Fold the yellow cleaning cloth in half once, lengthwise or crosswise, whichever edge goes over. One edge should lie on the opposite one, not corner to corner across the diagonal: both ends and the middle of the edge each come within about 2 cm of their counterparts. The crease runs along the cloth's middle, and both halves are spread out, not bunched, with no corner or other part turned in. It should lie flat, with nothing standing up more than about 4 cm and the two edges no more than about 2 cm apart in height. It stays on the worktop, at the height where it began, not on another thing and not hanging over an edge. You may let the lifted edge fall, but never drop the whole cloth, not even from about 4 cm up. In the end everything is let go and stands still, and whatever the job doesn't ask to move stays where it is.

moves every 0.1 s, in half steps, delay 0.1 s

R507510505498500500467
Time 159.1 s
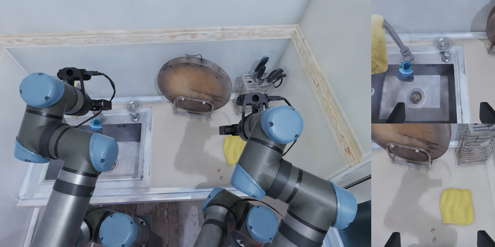C558 R542665342497588548600501504088 L417661363496587548600502504088

R512520508498500500467
R516526511498500500468
R516526511498500498484
R516522511
R516524511496500499500
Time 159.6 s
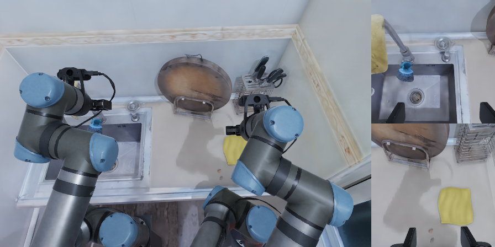C558 R545670344497589546600501504055 L417661363496587548600502504088

R516524511
R516528511
R518526511498500500500
R516526511
R516524511496500499500
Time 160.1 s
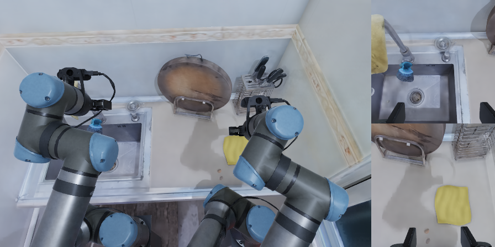C558 R548676346497590544600501504055 L417661363496587548600502504088

R516526511
R514522510
R514522510498500500500
R514522510
R516526511496500501500
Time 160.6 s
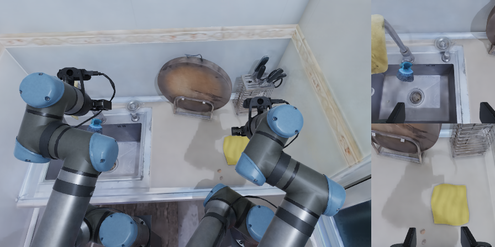C558 R552681348497591542600501504055 L417661363496587548600502504088

R516528509
R516528511496500499500
R518528511
R516526511
R514522508498500500500
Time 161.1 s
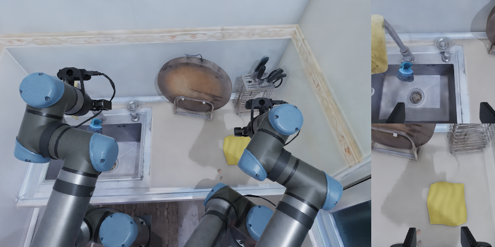C558 R555687351498592540600501504055 L417661363496587548600502504088

R512522508
R514524510496500501500
R516528509
R516528509496500499500
R516528509
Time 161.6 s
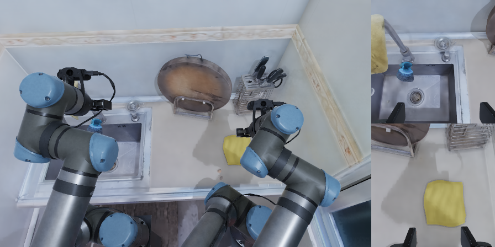C558 R558693352497592538600501504055 L417661363496587548600502504088

R516526511496500499500
R516526511
R512522508
R512524508498500500500
R512526508
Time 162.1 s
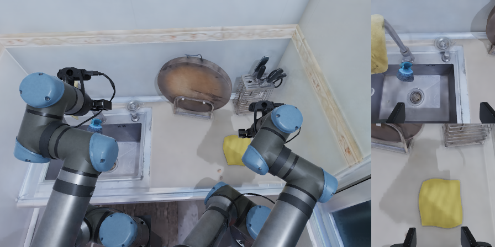C558 R561698354498593536600501504055 L417661363496587548600502504088

R516530509496500501500
R516528509
R516528509496500499500
R514528510
R514528510496500499500
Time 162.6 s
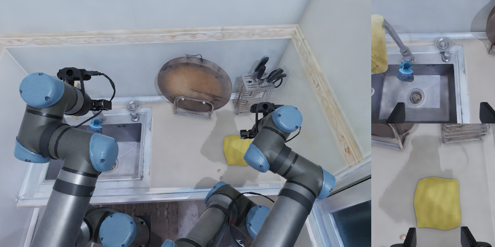C558 R565705356498594533600501504055 L417661363496587548600502504088

R512522508
R511524506
R511526506498500500500
R514530508
R514528510496500499500
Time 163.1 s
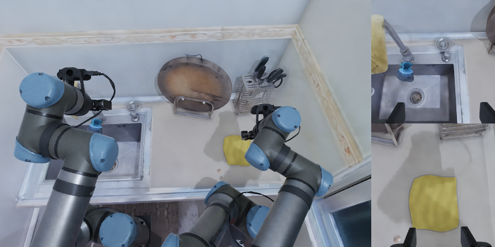C558 R567711358498595532600501504055 L417661363496587548600502504088

R514528510
R512530510496500499500
R514530508
R511524506
R511524506498500500500
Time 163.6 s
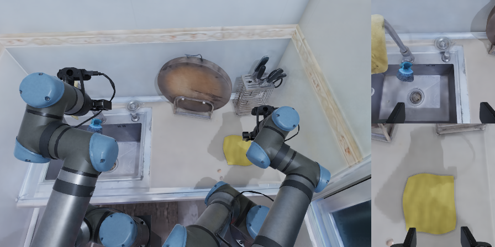C558 R570717360499596530600500504055 L417661363496587548600502504088

R509526506
R512530508496500501500
R512530508
R512530508496500499500
R511530506
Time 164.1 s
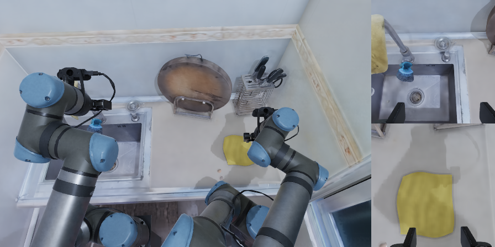C558 R573724362498596527600501504055 L417661363496587548600502504088

R511530506496500499500
R509524506
R509526506
R509528504498500500500
R509532504
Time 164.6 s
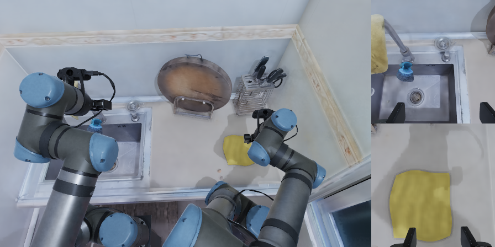C558 R575730363499597525600500504055 L417661363496587548600502504088

R509530504496500499500
R509528506
R507526505
R507522505498500500500
R507520503
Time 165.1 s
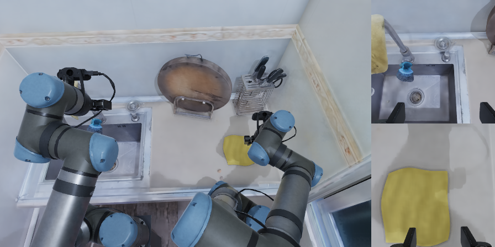C558 R577736364499597523600500504055 L417661363496587548600502504088

R507520505
R505512503498500500500
R504512501
R504510501
R505514503
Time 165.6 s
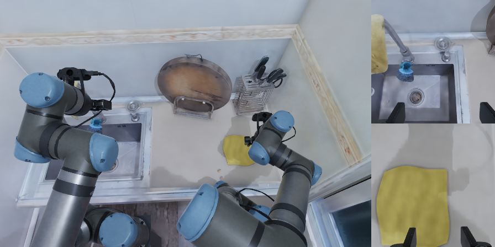C558 R578740365498598522600501504055 L417661363496587548600502504088

R502512502
R502512502498500498500
R502510502
R502510502
R502506502
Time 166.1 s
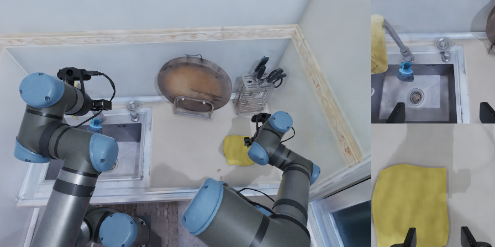C558 R578742365499598521600500504055 L417661363496587548600502504088

R502508502
R502506502
R502506502
R502506500
R502506502
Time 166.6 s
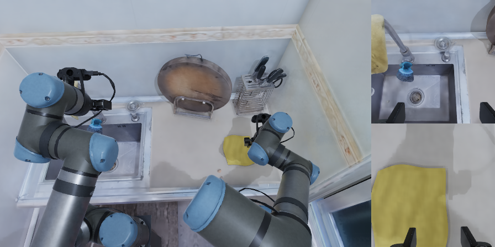C558 R579744365499598521600500504055 L417661363496587548600502504088

R502506502
R500506502
R500506500498500500500
R502506500
R502504502
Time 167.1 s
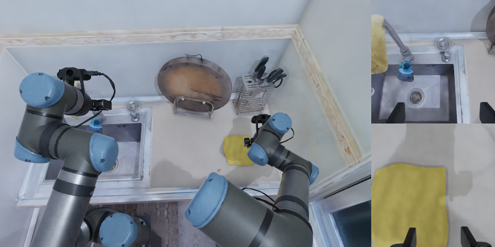C558 R579745365499598520600500504055 L417661363496587548600502504088

R502504502
R502504502
hold
hold
hold
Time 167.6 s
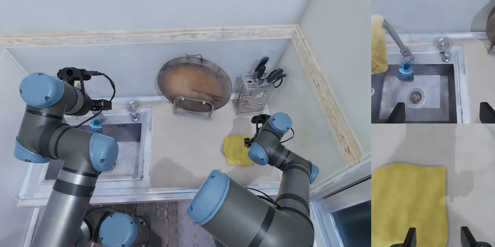C558 R579746365499598520600500504055 L417661363496587548600502504088

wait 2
R503512504
R505524505
R505532507
R505532507
R505528507
R505528505
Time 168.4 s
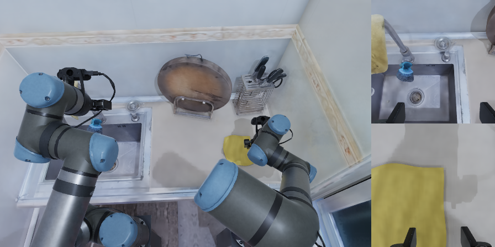C558 R580752367499598520600500504055 L417661363496587548600502504088

R507528505
R507532507
R507532507
R505530507
R503528506
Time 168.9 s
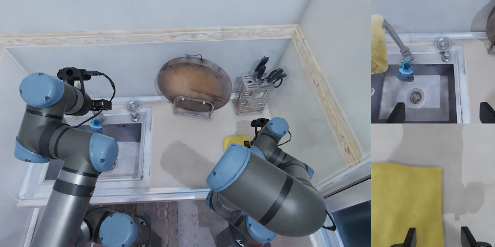C558 R582759368499598520600500504055 L417661363496587548600502504088

R501528506
R499524504
R499520504
R498516502
R498510502500502500460
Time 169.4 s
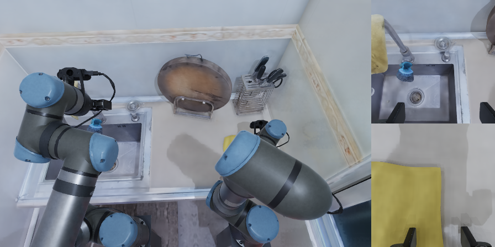C558 R582764369499598520600500504055 L417661363496587548600502504088

R498504500500502500460
R500500500500500500460
R500500500500500500461
R500500498498500500477
R500498500500500500485
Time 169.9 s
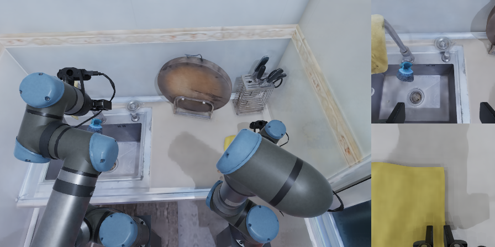C558 R582764369499598520600501503009 L417661363496587548600502504088

R500498502500500500491
R500496502500500500491
R500498500500500500491
hold
hold
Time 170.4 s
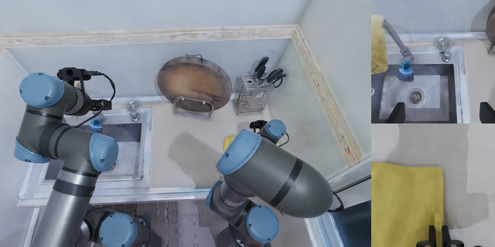C558 R582764369499598520600500503009 L417661363496587548600502504088

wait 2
R496488501
R492478502
R490470502
R488472500
R484472499500500498491
R482474499499500496491
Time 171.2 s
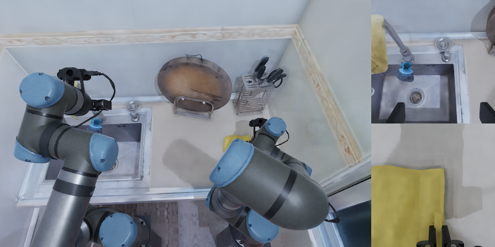C558 R579758369499598520600500503009 L417661363496587548600502504088

R484478499
R492488500
R498496498
hold
hold
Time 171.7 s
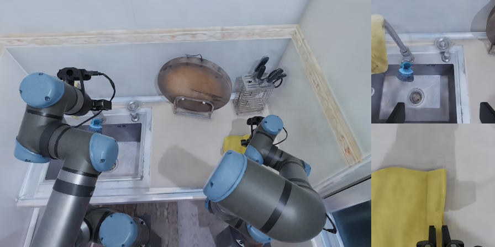C558 R578756369501598520600499503009 L417661363496587548600502504088

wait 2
R492492500502500498491
R482486499501500494491
R473480499501500494491
R473480499499500494491
R482484501
R480486502499500494491
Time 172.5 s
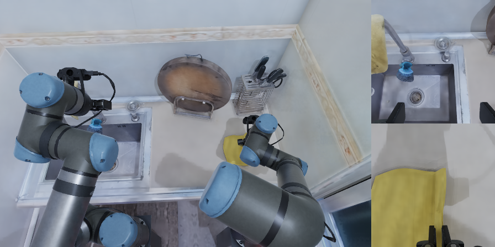C558 R573752369505598520600494503009 L417661363496587548600502504088

R478486500501500494491
R471482499500500492491
R473482499500500492492
R477486498501500494492
R476492501500500492492
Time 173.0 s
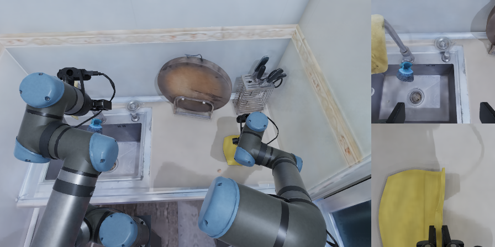C558 R567748369510597520599489503009 L417661363496587548600502504088

R471498499500500492492
R467502500500500490492
R469500500500500492492
R478502500
R480508500501500496492
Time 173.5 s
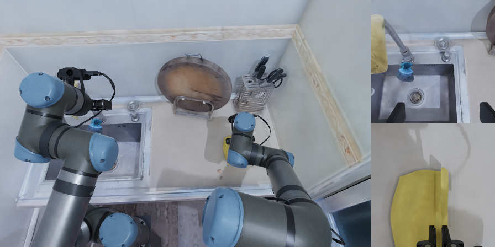C558 R561748369517597520598482503009 L417661363496587548600502504088

R480514500501500494492
R473520499500500492492
R475520499498500492492
R477520498501500494492
R485514499
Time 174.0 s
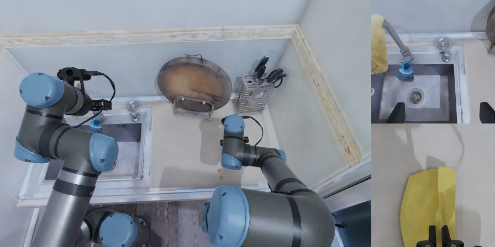C558 R556752369522595520597477503009 L417661363496587548600502504088

R485512499499500496492
R485512499499500496492
R484514499499500494492
R486514501
R488512500499500496492
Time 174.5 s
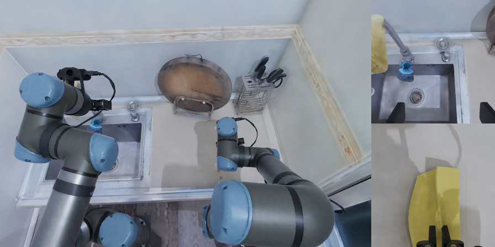C558 R553755368525595520596474504009 L417661363496587548600502504088

R488510502
R490508500501500496492
R490508500
R492506500
R494508499
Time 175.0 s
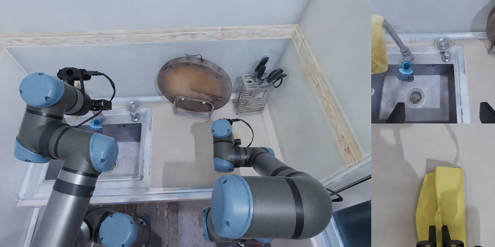C558 R551756368527594520596472503009 L417661363496587548600502504088

R494508501
R494508499500500498492
R496506499
R496504501
R496504501502500498492
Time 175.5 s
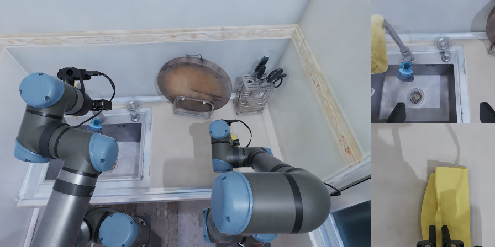C558 R550758368528594520596471503009 L417661363496587548600502504088

R494506501
R496506501
R496506501
R496504499
R496504499
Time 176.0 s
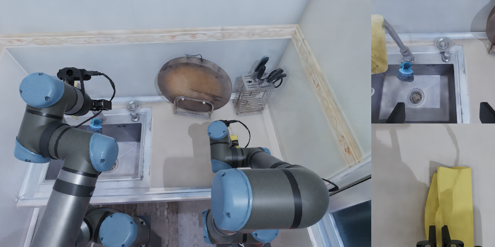C558 R549759368529593521595470503009 L417661363496587548600502504088

R496504499
R496506501500500498492
R496506499
R496506501
R498504500
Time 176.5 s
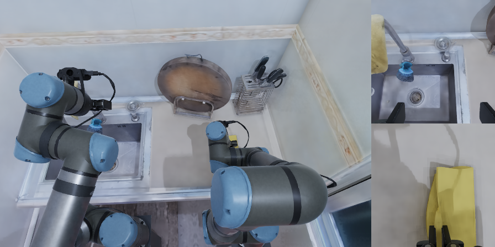C558 R548760368530593521595469503009 L417661363496587548600502504088

hold
hold
hold
hold
R500500500500500498521
R500500500500500498521
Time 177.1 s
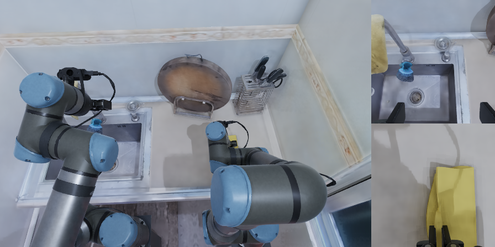C558 R548760368530593521595469503009 L417661363496587548600502504088

R498500500500500500521
R498500500500500500512
hold
hold
hold
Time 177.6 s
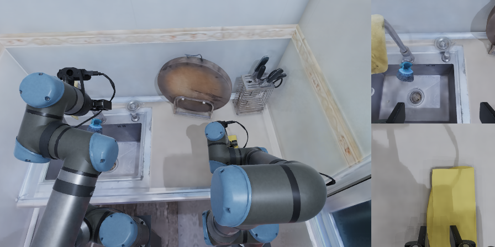C558 R548760368530593521595468503030 L417661363496587548600502504088

hold
hold
hold
hold
R497490496
R493478495
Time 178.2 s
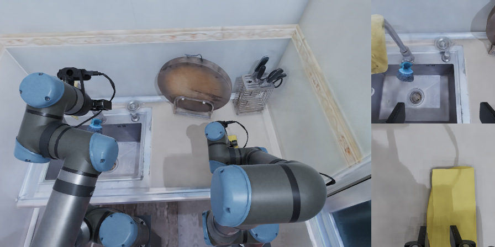C558 R548760368530593520595468503030 L417661363496587548600502504088

R491468494
R493474495
R493476495500500500540
R493474495500500500540
R491468496500500500540
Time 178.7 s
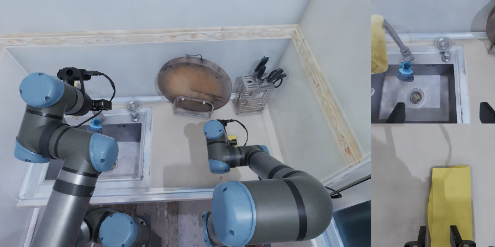C558 R546754367530593520595468504043 L417661363496587548600502504088

R491468494502500500540
R489468494502500500532
R491468494500500500519
R491468494500500500506
R493474495
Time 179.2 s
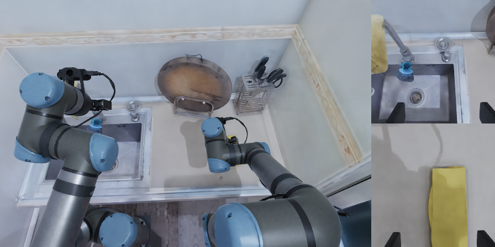C558 R543747365530593520595468504088 L417661363496587548600502504088

R491474496
R491472496
R491468494
R491468494
R491468494
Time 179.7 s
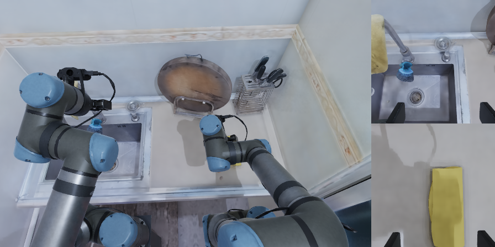C558 R541741364530593521595468503088 L417661363496587548600502504088

R491468494
R491468494
R493474495
R491474496
R491474494
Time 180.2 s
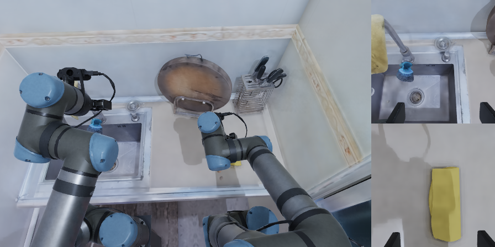C558 R539734362530593521595468503088 L417661363496587548600502504088

R491468494
R493476495
R498486498
hold
hold
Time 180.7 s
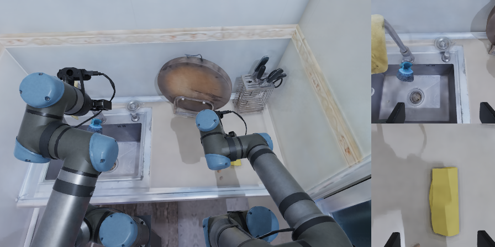C558 R538730361530593521595468503088 L417661363496587548600502504088

hold
hold
hold
hold
hold
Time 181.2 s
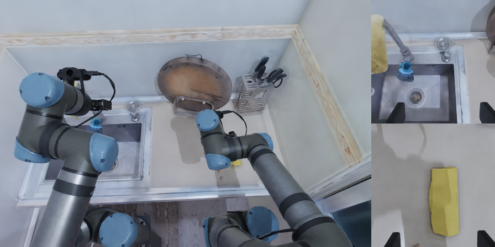C558 R538730362530593521595468503088 L417661363496587548600502504088

hold
hold
hold
hold
hold
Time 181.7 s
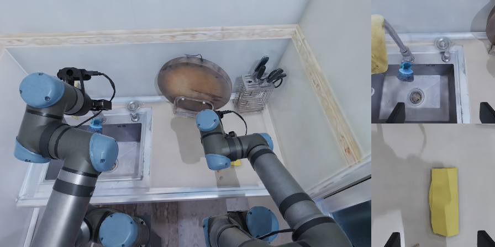C558 R538730362530593521595468503088 L417661363496587548600502504088

hold
hold
hold
hold
hold
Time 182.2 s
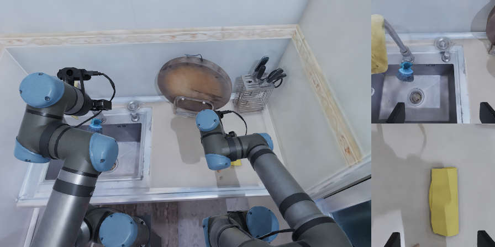C558 R538730362530593521595468503088 L417661363496587548600502504088

done
